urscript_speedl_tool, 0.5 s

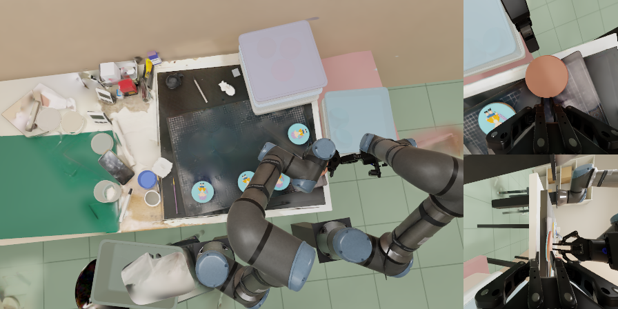R 431 1412 216, -95 26 -16, -25 -97 -4, 28. L 304 1398 215, 0 100 0, -22 0 -97, 16. Camera 1418, -1 98 17, 100 1 0

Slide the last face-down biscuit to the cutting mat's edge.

speedl(in_tool([0.000, 0.000, 0.000, 0.00, 0.00, 0.00]), a=5) # right
rq_move(176) # right
speedl(in_tool([0.008, 0.001, 0.000, 0.00, 0.00, 0.00]), a=5) # left
rq_move(208) # left
